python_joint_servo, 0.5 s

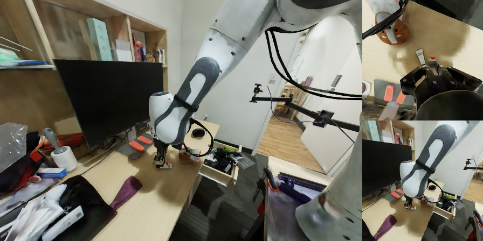R joints 1 33 6 -121 -8 154 -11, 571 75 71, 1 0 -100, -42 91 0, 23. Camera 268 378 520, 49 -74 -45, -82 -57 4
arm.servo_j([0.015, 0.568, 0.106, -2.106, -0.135, 2.695, -0.187])
arm.gripper.move(0.023)

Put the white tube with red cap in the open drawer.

arm.servo_j([-0.103, 0.430, 0.082, -2.278, -0.135, 2.751, -0.263])
arm.gripper.move(0.000)
